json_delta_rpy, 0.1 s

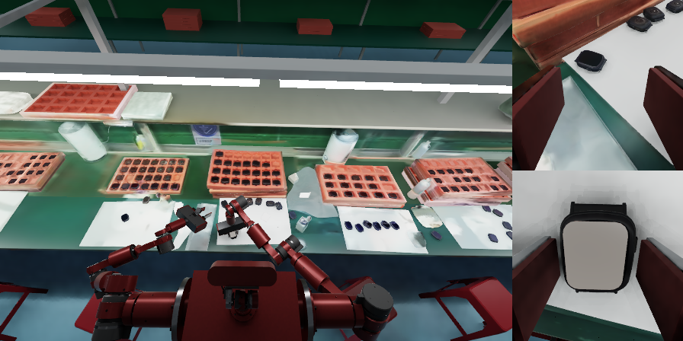R 428 94 27, 0 0 -100, 35 -94 0, 45. L 503 244 146, 65 -54 -54, -64 -77 -1, 46. Camera -77 -17 1269, 62 -2 -78, 1 -100 2

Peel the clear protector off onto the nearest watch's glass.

{"right": {"position": {"x": 0.0, "y": -0.1, "z": 4.3}, "grip": 0.53}, "left": {"grip": 0.51}}
